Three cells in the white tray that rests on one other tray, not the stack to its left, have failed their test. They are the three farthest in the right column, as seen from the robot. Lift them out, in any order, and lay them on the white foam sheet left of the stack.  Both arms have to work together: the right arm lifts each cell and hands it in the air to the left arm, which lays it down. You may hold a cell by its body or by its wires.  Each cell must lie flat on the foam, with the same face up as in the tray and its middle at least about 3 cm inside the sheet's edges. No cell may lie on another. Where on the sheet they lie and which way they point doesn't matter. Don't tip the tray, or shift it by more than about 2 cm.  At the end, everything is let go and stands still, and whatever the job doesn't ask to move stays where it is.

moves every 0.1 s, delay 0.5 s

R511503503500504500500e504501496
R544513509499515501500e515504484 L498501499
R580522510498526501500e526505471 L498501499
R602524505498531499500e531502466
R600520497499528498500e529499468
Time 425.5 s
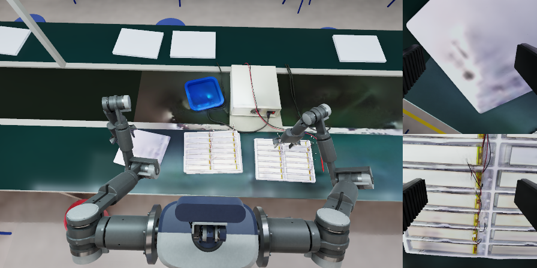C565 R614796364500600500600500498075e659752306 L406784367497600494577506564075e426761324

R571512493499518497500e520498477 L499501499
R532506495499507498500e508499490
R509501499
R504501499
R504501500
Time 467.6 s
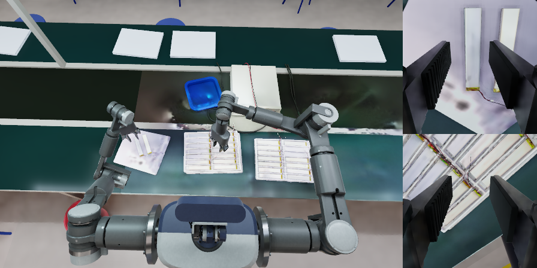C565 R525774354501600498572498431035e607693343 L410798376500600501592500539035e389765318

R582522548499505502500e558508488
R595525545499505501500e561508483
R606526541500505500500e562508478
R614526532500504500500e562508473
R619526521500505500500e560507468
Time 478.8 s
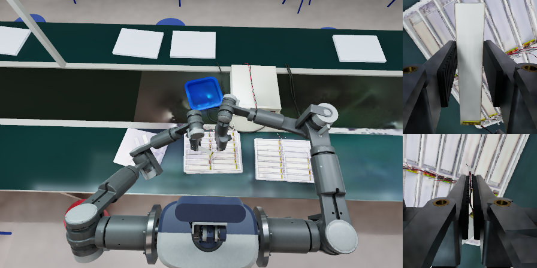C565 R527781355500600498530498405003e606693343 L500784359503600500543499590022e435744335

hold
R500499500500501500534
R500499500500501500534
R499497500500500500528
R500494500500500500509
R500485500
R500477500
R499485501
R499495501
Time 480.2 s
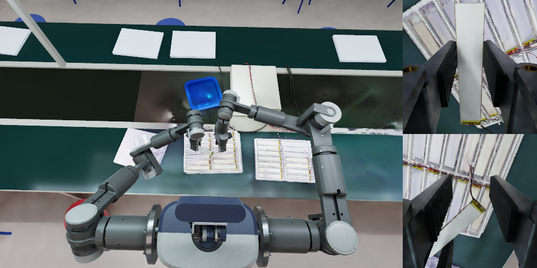C565 R526774354500600498530499405035e606689343 L500784359503600500543499590022e435744335

L485507508499505498490e488509497
L479509510499506498490e485512496
L473511511499506498490e482514494
L468513512499507498490e479516493
L463515512499508498490e476517492
L459516512499509498490e474518490
L454517512499509498490e472518488
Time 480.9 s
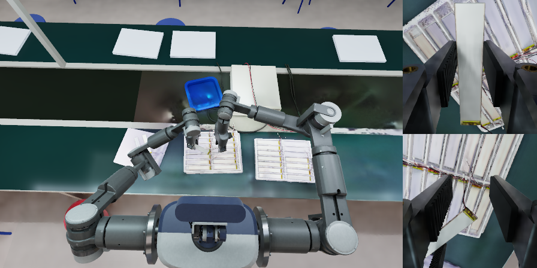C565 R526774354500600498530499405035e606689343 L495786362504600499549499587022e431747334

L449518511500508498490e471518486
L446518510501509499490e470518484
L443518507501509499490e470517483
L441517505501509500490e470516482
L439516503501509501490e471514482
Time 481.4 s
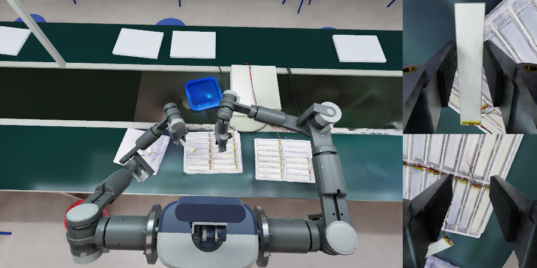C565 R526774354500600498530499405035e606689343 L474793370508600496566497575022e418756330

L439515501502509501490e471513481
L440513498502508502490e472512481
L441512495501508503490e475509482
L445509494501508503490e477508482
L450507493501506503490e479506484
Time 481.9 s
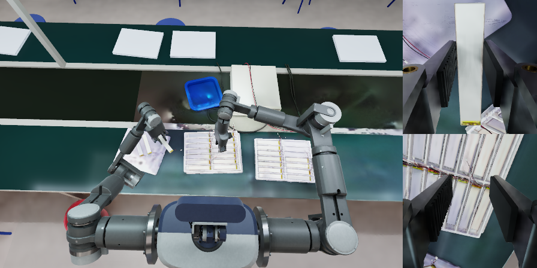C565 R526774354500600498530499405035e606689343 L447801375509600497578495562023e404764323

L455506493501506503490e481505485
L461504493501505502490e484504487
L469503494500504502490e488503490
L478502496500503502490e491501493
L487501497e495501495
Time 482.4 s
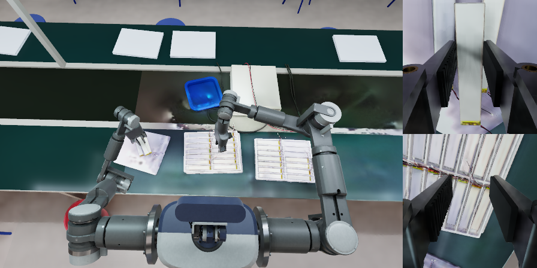C565 R526774354500600498530499405035e606689343 L414807374504600500589496546022e390769313

L495500498e498501498
hold
hold
hold
hold
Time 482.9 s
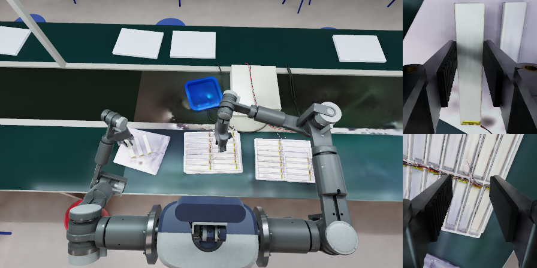C565 R526774354500600498530499405035e606689343 L401808372501600501592499539023e384771309

L500504500
L500507500
L500508499
L500508499
L500508499
L500508500e507505496
L499507500e508505497
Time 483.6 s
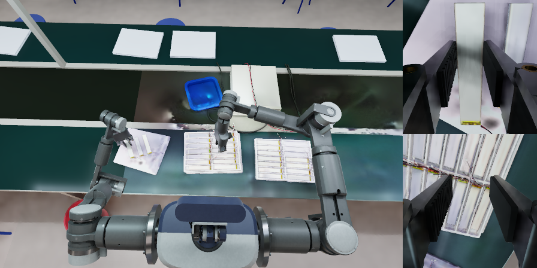C565 R526774354500600498530499405035e606689343 L400809372501600501592499539023e384771308

L502505499
L501502499500500500515
L500501500500500500515
L500501500500500500512
hold
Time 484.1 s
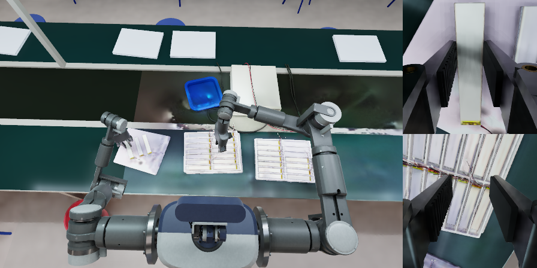C565 R526774354500600498530499405035e606689343 L399813372500600501592500539023e384773306

hold
hold
hold
L500489500
L500478500
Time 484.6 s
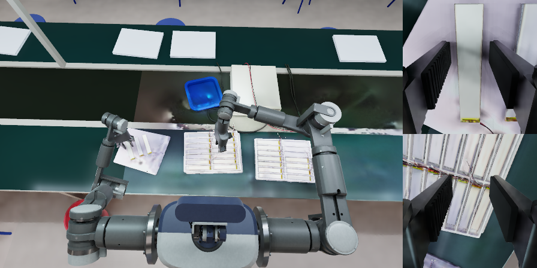C565 R526774354500600498530499405035e606689343 L399814371500600501592499539035e385773306

L501463502
L501452502
L501470504e509490517
L501491505e507498505
L502499501
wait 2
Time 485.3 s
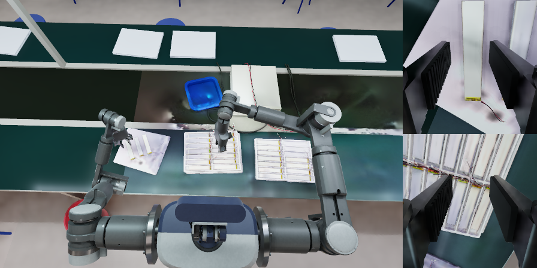C565 R526774354500600498530499405035e606689343 L398803370499600500592501539035e386771310

hold
hold
hold
hold
hold
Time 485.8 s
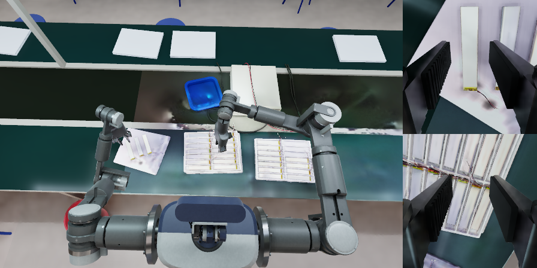C565 R526774354500600498530499405035e606689343 L399798371500600501592500539035e388768313

hold
hold
hold
hold
hold
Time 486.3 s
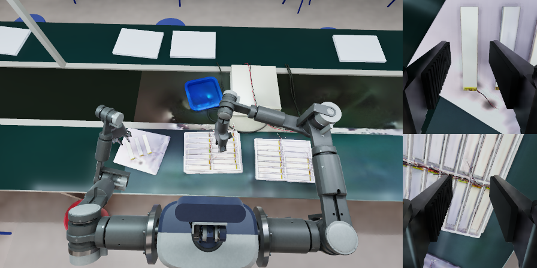C565 R526774354500600498530499405035e606689343 L399798371500600501592500539035e388768314

done
